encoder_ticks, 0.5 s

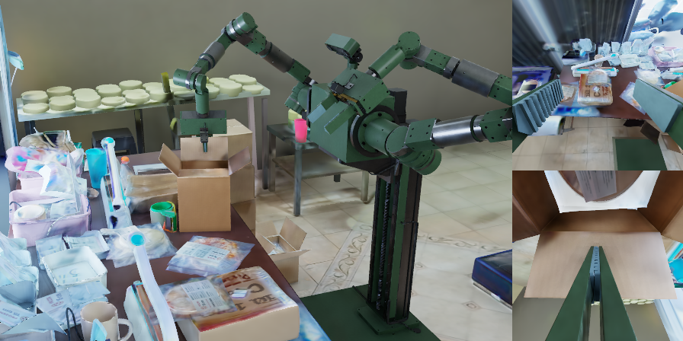R joints 35 97 -43 -66 135 95 -23, 443 -213 245, -13 -42 -90, 96 -29 -1, 0. L joints -126 27 69 -136 -110 74 -53, 342 478 505, 79 0 -62, 2 -100 2, 86. Camera 946 1676 868, -32 -88 -34, -94 34 0
2451,3156,1564,1298,3579,3134,1789,0,619,2350,2828,506,792,2895,1445,86

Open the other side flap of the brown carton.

2505,3010,1619,1183,3595,2972,1792,0,619,2350,2828,506,792,2895,1445,86
